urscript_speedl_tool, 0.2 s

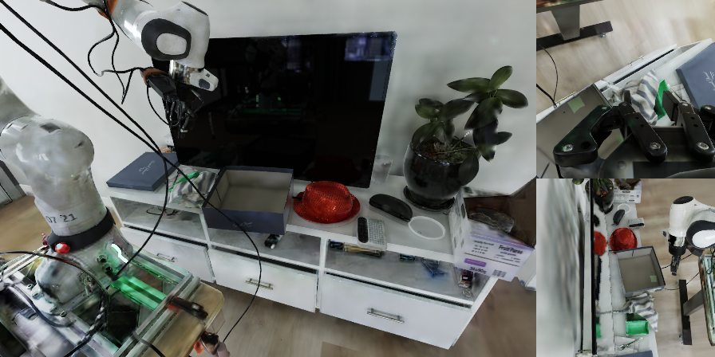R -307 303 771, -40 92 6, -63 -32 71, 44. Camera 1190, -4 55 84, 100 7 0

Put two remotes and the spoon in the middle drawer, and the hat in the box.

speedl(in_tool([-0.049, -0.208, 0.167, -0.22, 0.06, 0.26]), a=5)
rq_move(123)
